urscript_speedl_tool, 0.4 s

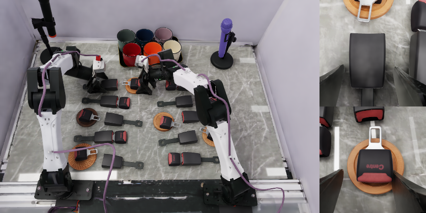R -38 929 638, -88 47 4, 5 3 100, 74. L -191 933 641, 87 49 6, 7 0 -100, 74. Camera 963, 5 87 49, 100 -6 0

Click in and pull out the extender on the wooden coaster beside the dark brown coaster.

speedl(in_tool([-0.002, -0.001, -0.001, 0.00, 0.01, 0.01]), a=5) # right
rq_move(43) # right
speedl(in_tool([0.000, 0.000, 0.000, 0.00, 0.00, 0.00]), a=5) # left
rq_move(43) # left
